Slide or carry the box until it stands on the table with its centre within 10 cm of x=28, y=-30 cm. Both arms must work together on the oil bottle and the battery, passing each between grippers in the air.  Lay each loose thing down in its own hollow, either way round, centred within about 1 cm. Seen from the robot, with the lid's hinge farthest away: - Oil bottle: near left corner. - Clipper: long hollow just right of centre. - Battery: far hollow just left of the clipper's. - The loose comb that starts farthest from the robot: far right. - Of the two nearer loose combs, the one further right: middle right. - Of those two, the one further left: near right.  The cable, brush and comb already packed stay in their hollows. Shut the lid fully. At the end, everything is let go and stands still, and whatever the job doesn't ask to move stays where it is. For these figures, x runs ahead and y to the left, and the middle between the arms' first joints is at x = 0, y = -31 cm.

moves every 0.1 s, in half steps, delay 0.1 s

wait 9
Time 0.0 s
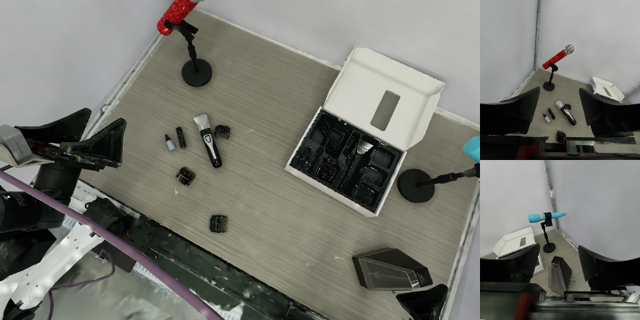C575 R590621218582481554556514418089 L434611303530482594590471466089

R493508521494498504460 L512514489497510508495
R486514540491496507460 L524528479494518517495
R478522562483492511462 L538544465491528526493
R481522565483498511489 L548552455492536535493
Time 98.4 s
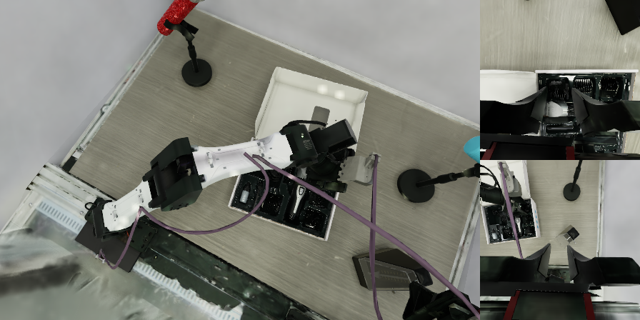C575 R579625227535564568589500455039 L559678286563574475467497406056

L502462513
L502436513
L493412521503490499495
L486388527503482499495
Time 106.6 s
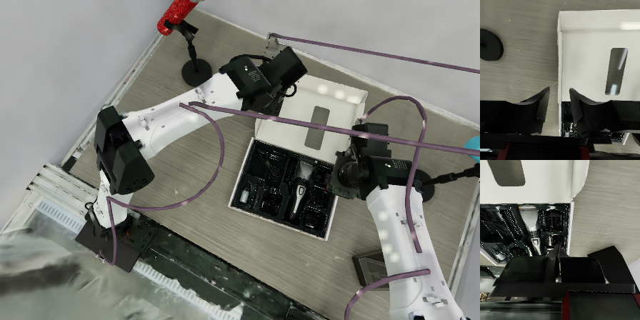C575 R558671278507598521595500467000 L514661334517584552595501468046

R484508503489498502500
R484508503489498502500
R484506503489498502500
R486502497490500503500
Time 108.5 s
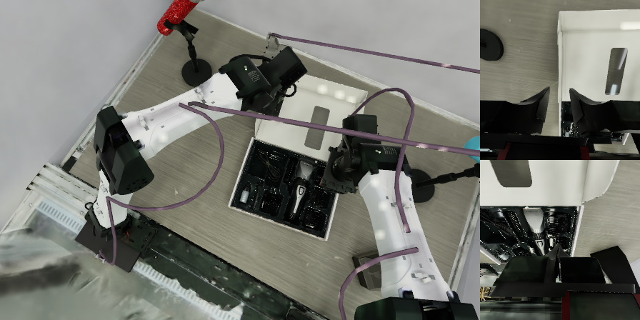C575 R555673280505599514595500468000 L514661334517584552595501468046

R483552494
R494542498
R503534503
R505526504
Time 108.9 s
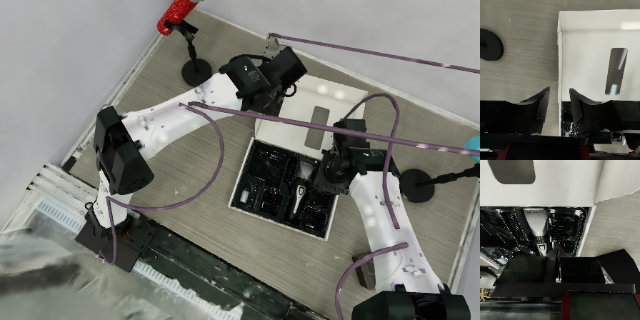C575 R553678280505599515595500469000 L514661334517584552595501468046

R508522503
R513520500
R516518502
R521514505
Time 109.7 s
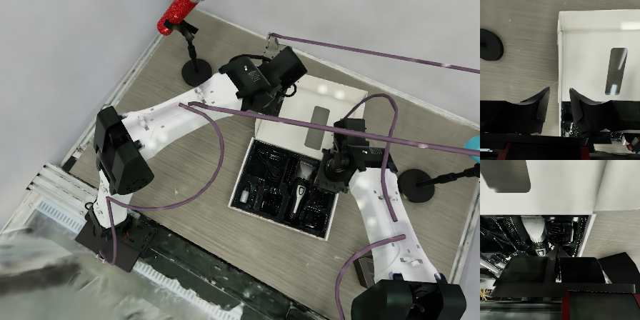C575 R554680281504599514595501468000 L514661334517584552595501468046

R520512515
R518512515
R518512515
R515488512
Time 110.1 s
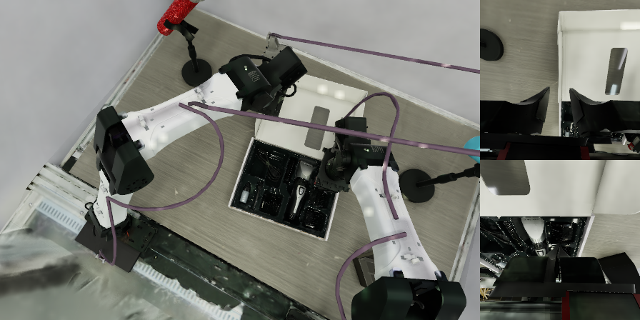C575 R554680281504599513595501468000 L514661334517584552595501468046

R511466506
R506446500
R502432488
R502444484
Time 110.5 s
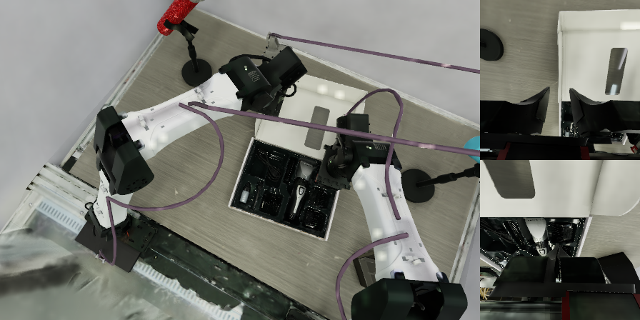C575 R554678283504599514595501468000 L514661334517584552595501468046

R505454485
R508462490
R508468494505500498500
R509468499507500498500
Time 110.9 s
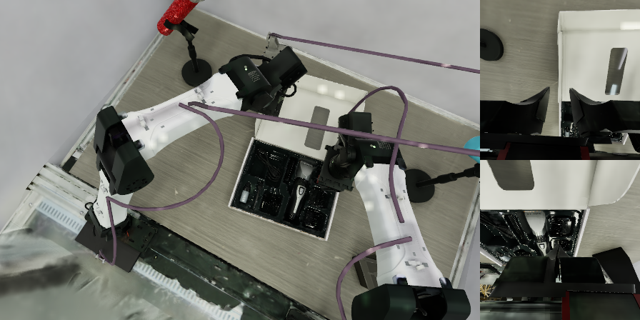C575 R554675281503599511595500468000 L514661334517584552595501468046

R508470501508498496500
R508472503508498496500
R506480502507498498500
R506492502
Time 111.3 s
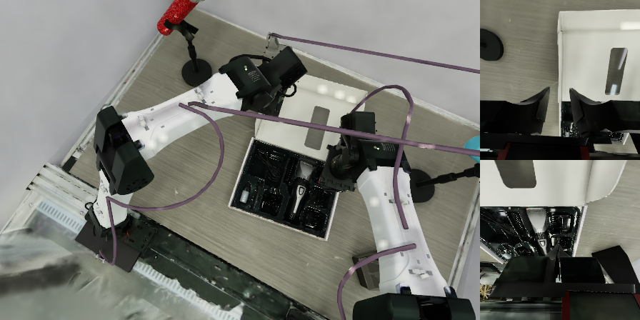C575 R554671281504599514595501468000 L514661334517584552595501468046

R503502499
R501508498
R501508498
R500508500
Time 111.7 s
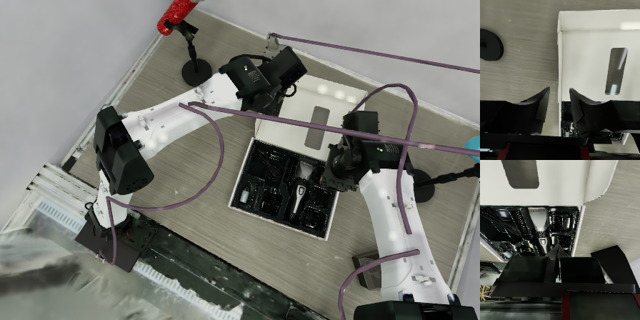C575 R554670281504599516595501469000 L514661334517584552595501468046

R500508500
R500508500
R500508500
R500508500
R500508500
R500508500
R509490510505500498540 L506514508
R519474519512500496540 L511528517
R530454530520500492533 L517544523
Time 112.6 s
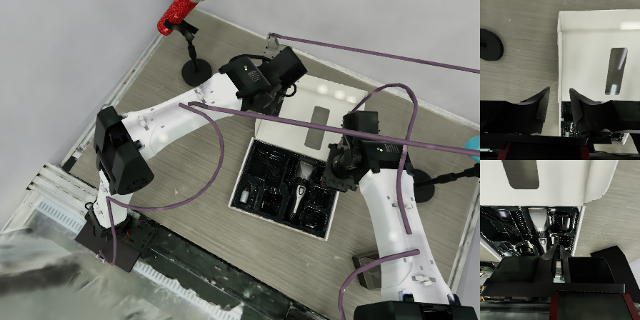C575 R554670281504599516595501469008 L514661334517584552595501468046

R537436540527500490500 L522558529
R540416550536500489500 L521572531
R538404554540500489500 L520580533496498505500
R538398554543500487500 L513564528
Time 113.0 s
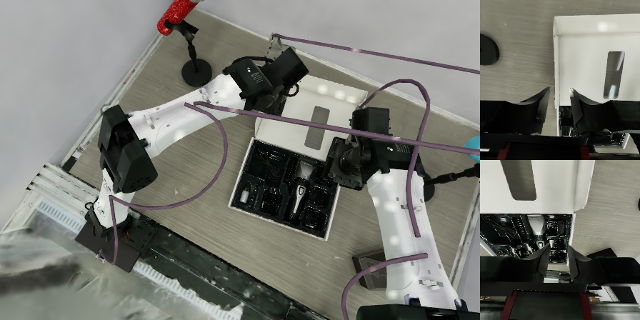C575 R559666285508597523595500469041 L516664336519583552594500467046

R540398554543500487500 L509544522
R540400554541498487500 L509524518500498500494
R540402554540498489500 L509514518503498499494
R537404551538498488500 L507514517503498499488
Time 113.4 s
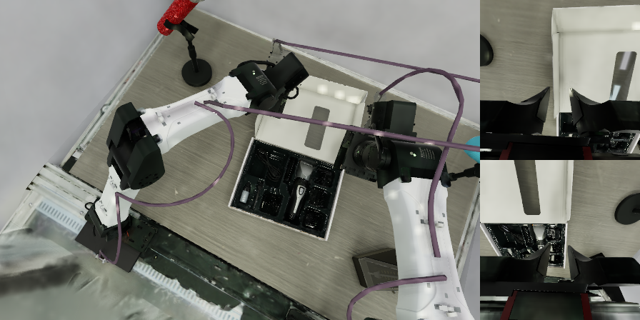C575 R564657290512593535595500469041 L517669337517584551594501467044

R534406548537498490500 L507514515500498500488
R523422536530500492500 L504514514500498500488
R514438526524500493500 L502514511499498502488
R509450518518500496500 L497504501506498500488
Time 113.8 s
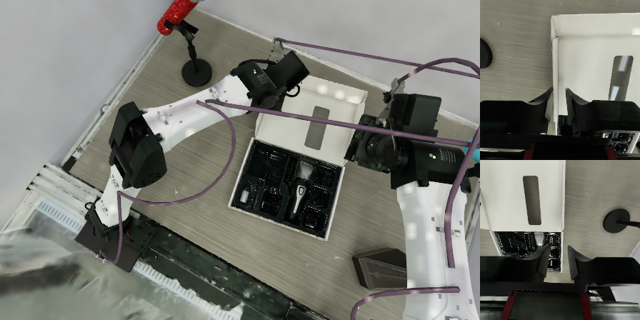C575 R569649296515587546595500469041 L518670339517584552595500468026

R505456517516500497500 L499490497514500496488
R503456516516500497500 L498474493529500491489
R505456517516500497500 L494454487541500487491
R504460514514500496500 L499418485554500479493
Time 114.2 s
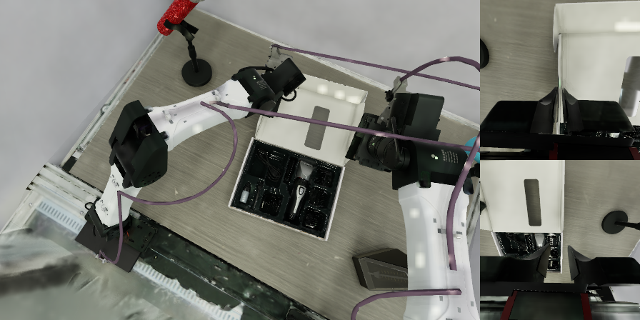C575 R569648296516586548595500469041 L516676339515583554595503469009

R503470510511500498500 L508392488562500473495
R502486505507500498500 L508392490564498474500
L512396489565500472500
R500510500 L512396485565500472500
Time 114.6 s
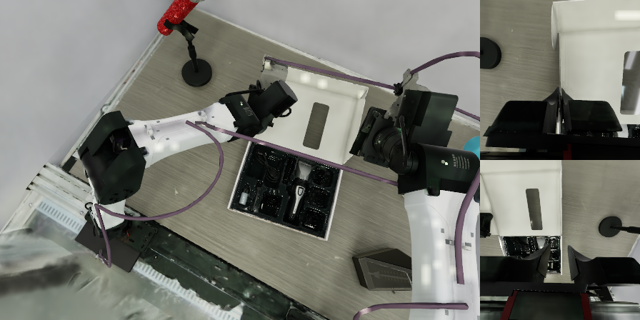C575 R569643298517583554595500469041 L514672336520570569595504469002

R499512496 L510396478565502472500
R499514496 L507400473563502471504
R499514496 L507402468563504471500
R499514496 L504406463561504472500
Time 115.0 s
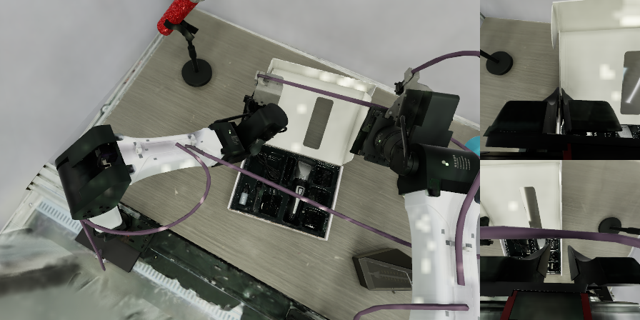C575 R570642299517582555595501469041 L513666334525545586595504470002

R499512496 L505410461558504474500
R499512496 L506420466546504478500
R499510496 L506424466541506480500
R501508498 L505430468536506481500
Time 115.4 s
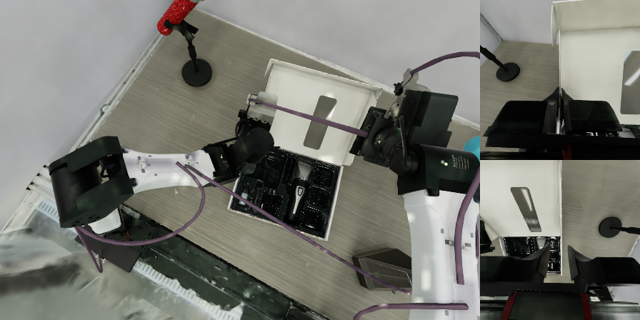C575 R569643298517582554595500469041 L512661331527522594596504471002

R501506498 L503436467534506482500
L503444467532504482500
L503452473524504485500
L503460473522502485500
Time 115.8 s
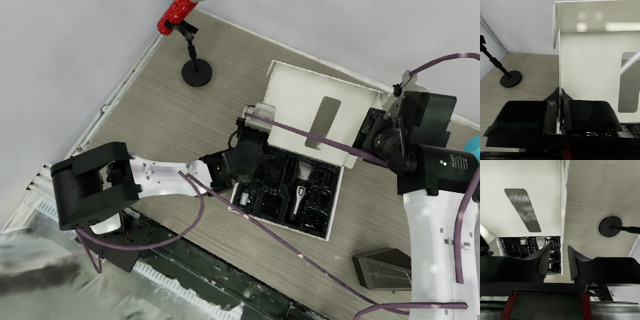C575 R570643298517583553595500469041 L512656328530509595595504470002

L499466472522502485500
L499470474520502484500
L499472478515502486500
L502472482511504487500
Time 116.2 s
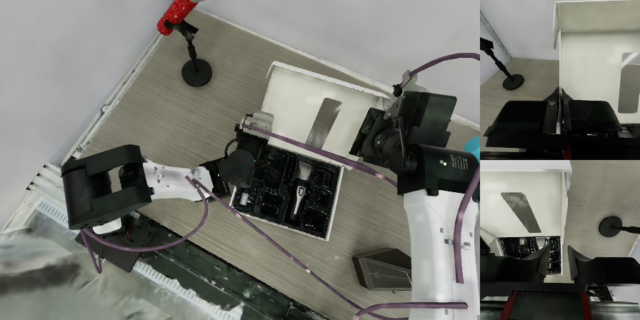C575 R570643298517583553595500469041 L512655326529499596596505471002

L503472484508504490535
L501476485506504489535
L501482485503504491527
L500492487
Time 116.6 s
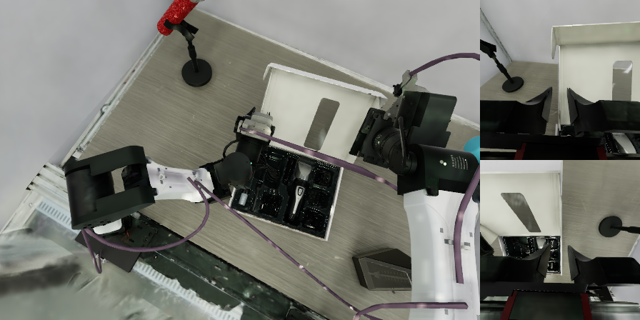C575 R570643298517583553595500469041 L512652325529494595596502471035

L500498489
L498498493
L499496497
L498494499
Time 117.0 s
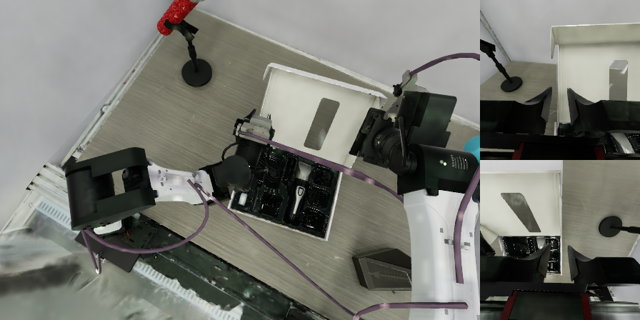C575 R570643298517583553595500469041 L512652324531494595595501469036

L500494500
hold
hold
L500506500
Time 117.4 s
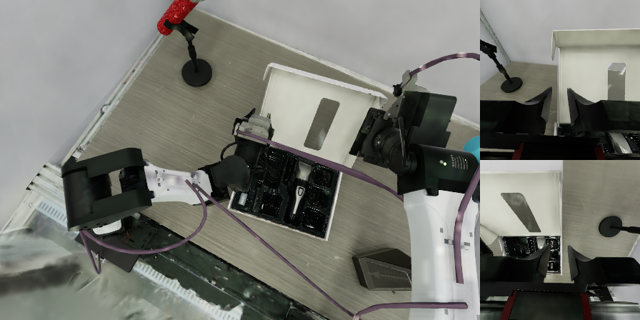C575 R570643298517583553595500469041 L512651324531493595595500469036

L500506500
L502504501
hold
hold
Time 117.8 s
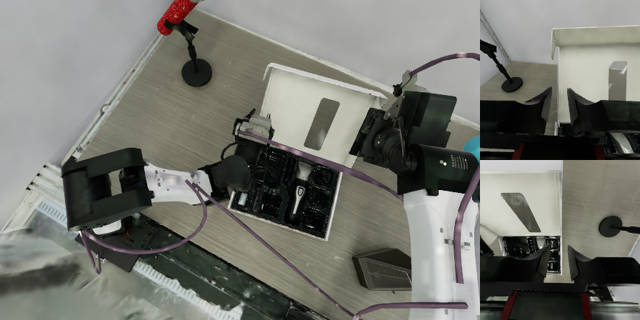C575 R570643298517583553595500469041 L512651324531494595595501469036

hold
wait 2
R504518514 L495500483
R507534528 L490502467
R510552539498500499494 L481504445
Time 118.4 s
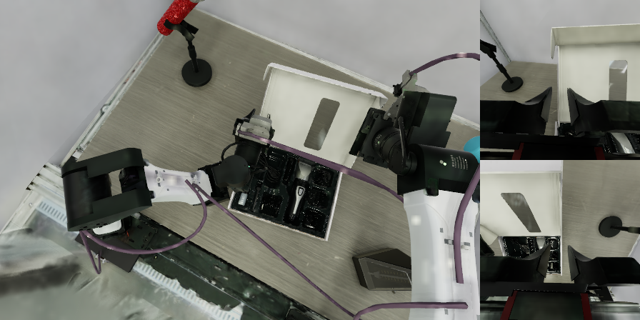C575 R570643298517583553595500469041 L512651324531494595595502469036

R513566547497500501494 L474500429
R511560540498498499490 L459492437499496496500
R511544534502498501494 L448488450498496495500
R507522524504498499488 L427484485490498499500
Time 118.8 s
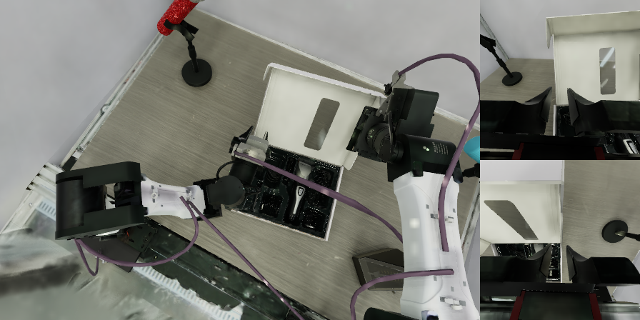C575 R571653303517584551595499469033 L510654312535496593594504465036

R502508520504498499489 L416484511484502503500
R499504515504498501488 L410492526478506507500
R497506509502500501488 L412506535475512512500
R497506509501500503489 L424522535471522522500
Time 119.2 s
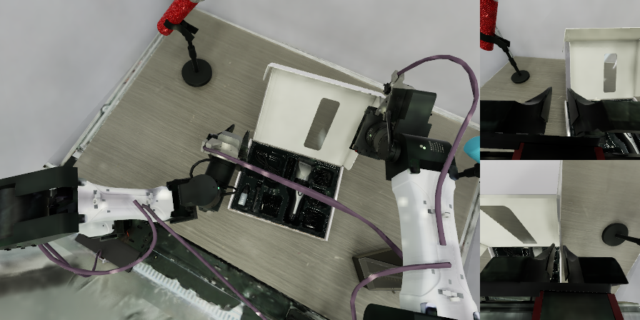C575 R572654305518583552595499469018 L497646312536499593593498464036

R497506508499500502491 L436532531469532529500
R496504501507500498493 L465532522470540530494
R493498495516500497495 L488534515472546531494
R489488483530500492500 L514532507477548528488
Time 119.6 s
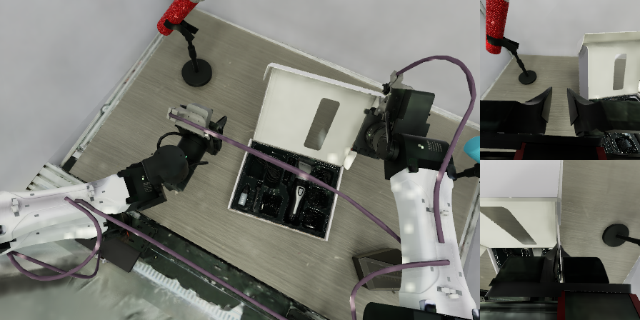C575 R573656306518583554595499470002 L485643319545511589589498455033

R485476465540500489500 L529516508481550523488
R485476459548502485500 L535494508488548517488
R485476459548504483500 L535480510491546514488
R484480461550502484500 L534474512493546513490
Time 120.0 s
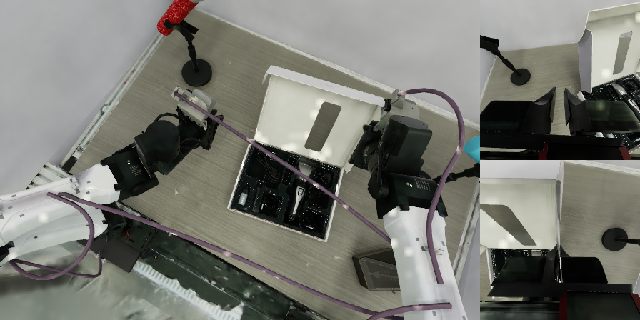C575 R572655302521571567595500470002 L486646320558524578580501440018

R484482462550502484500 L533476514495544513492
R482484462550502484500 L533482516495544513494
R482488462551502482500 L533490516495544513495
R482490462551502482500 L531490515495544513500
